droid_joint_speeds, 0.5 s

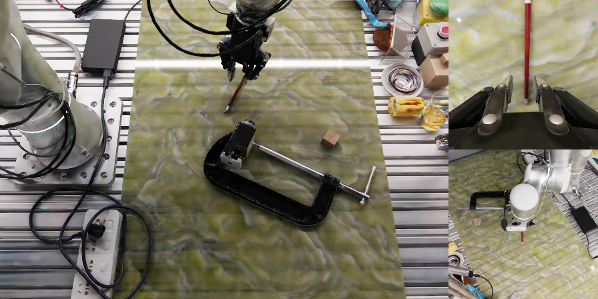R joints 13 -26 23 130 -23 49 -10, 393 144 38, -12 -19 -98, 90 -44 -2, 25. Camera 358 -358 835, 0 37 -93, 100 0 0

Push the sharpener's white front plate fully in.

[-0.10, 0.31, 0.16, -0.14, 0.25, -0.39, -0.19, 0.72]
